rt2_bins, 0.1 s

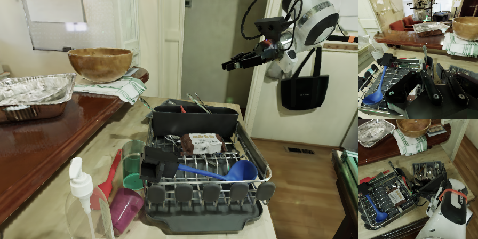R 536 -92 308, 75 58 -33, 58 -81 -9, 27. Camera 396 604 454, 36 -82 -45, -91 -42 4

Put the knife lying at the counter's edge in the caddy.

0 128 128 128 128 128 128 174
